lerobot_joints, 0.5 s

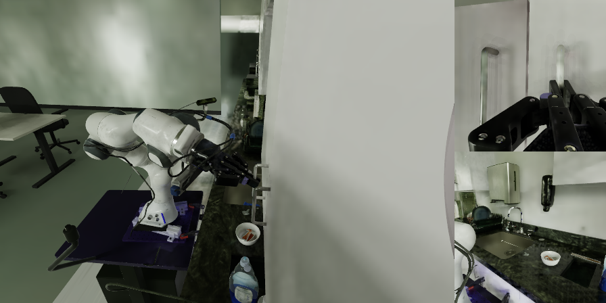R joints 31 -40 -68 -109 -12 159 -27, 442 -528 577, 88 -33 -34, 35 94 0, 9. Camera 388 -977 902, -2 88 -47, 100 3 0
{"j1.pos": 31.2, "j2.pos": -40.4, "j3.pos": -67.5, "j4.pos": -108.9, "j5.pos": -11.9, "j6.pos": 158.8, "j7.pos": -26.7, "grip.pos": 10}

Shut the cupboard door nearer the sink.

{"j1.pos": 33.3, "j2.pos": -41.0, "j3.pos": -69.0, "j4.pos": -107.1, "j5.pos": -9.3, "j6.pos": 157.4, "j7.pos": -29.8, "grip.pos": 46}
